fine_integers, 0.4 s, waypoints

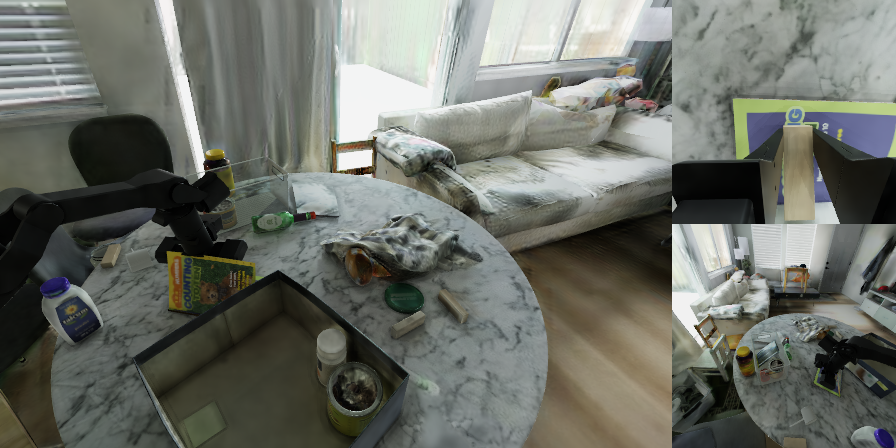R 527 40 34, 19 1 -98, 44 -89 7, 21. Camera 223 -507 562, 68 46 -57, 57 -82 1
52741,3982,3408,30112,7187,2877,2053

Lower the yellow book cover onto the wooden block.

53051,4148,2737,30101,7125,2877,1352
